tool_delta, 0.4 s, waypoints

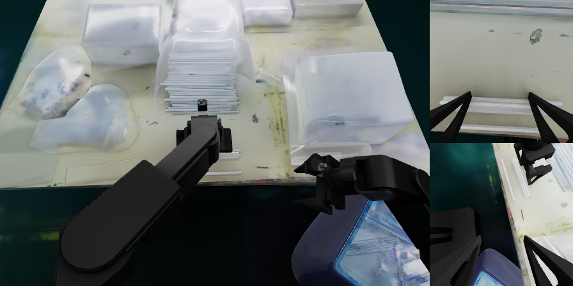R 207 567 158, -63 77 11, 17 0 99, 74. L -20 655 299, -3 98 18, 100 2 7, 100. Camera 1280, 1 90 43, 100 -2 0

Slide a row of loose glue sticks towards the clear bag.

R500500500500500500501 L499498501499499500500
